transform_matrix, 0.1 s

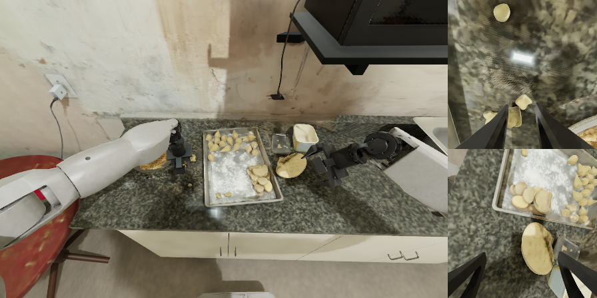R 491 -231 173, 20 49 -85, 89 26 36, 89. L 626 243 29, 1 -1 -100, -17 99 -1, 33. Base. Head 0 50. Camera 163 62 691, 64 0 -77, -1 -100 -1
right matrix: -0.400 0.894 0.204 0.491 0.833 0.262 0.487 -0.231 0.381 0.364 -0.850 0.173; gripper: 0.089
left matrix: -0.985 -0.171 0.008 0.626 -0.171 0.985 -0.007 0.243 -0.007 -0.008 -1.000 0.029; gripper: 0.033
base: 0.000 0.000 0.000
head: 0.000 0.875

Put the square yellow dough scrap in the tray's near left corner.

right matrix: -0.400 0.893 0.205 0.491 0.834 0.262 0.486 -0.231 0.381 0.365 -0.849 0.173
left matrix: -0.984 -0.176 0.009 0.627 -0.176 0.984 -0.013 0.244 -0.007 -0.014 -1.000 0.027; gripper: 0.035
head: 0.000 0.877
